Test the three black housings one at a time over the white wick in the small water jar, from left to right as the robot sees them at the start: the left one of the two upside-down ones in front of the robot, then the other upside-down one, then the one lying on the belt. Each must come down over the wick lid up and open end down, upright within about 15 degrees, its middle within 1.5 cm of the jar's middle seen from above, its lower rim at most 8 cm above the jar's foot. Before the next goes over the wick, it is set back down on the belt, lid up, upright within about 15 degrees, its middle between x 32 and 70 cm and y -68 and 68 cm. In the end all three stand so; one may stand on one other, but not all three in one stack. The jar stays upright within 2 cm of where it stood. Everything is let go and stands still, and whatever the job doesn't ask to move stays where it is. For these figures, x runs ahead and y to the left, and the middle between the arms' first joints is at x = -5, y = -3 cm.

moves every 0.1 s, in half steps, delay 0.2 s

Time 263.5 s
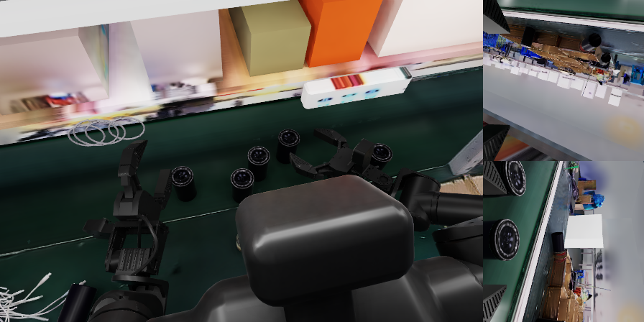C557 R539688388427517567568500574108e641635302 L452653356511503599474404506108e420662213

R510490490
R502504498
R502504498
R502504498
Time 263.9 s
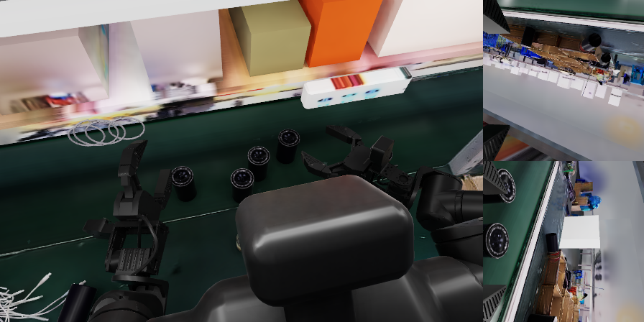C557 R543680383427517566567500574108e646624299 L452653356511503599474404506108e420662213

R502504498
hold
hold
hold
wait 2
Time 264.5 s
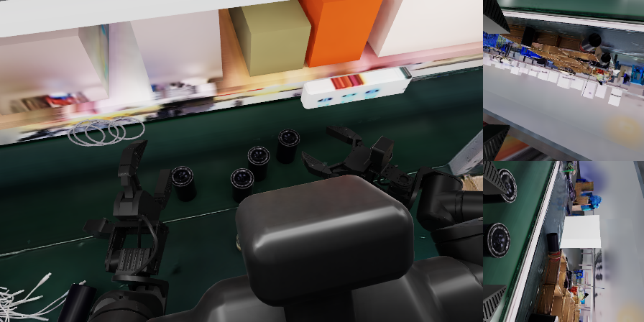C557 R544680383427517567567500574108e646624299 L452653356511503599474404506108e420662213

hold
hold
hold
hold
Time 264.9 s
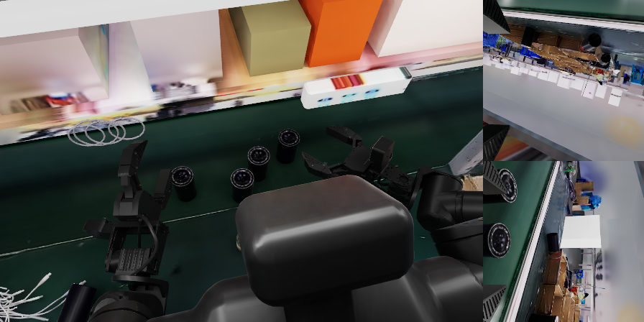C557 R544681383427517567568500574108e646624299 L452653356511503599474404506108e420662213

hold
hold
hold
hold
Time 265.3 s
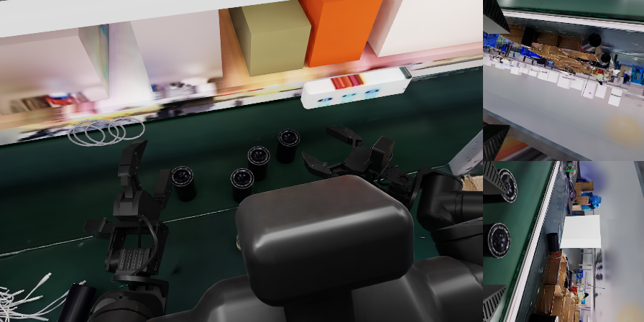C557 R544681383427517567568500574108e646624299 L452653356511503599474404506108e420662213

done
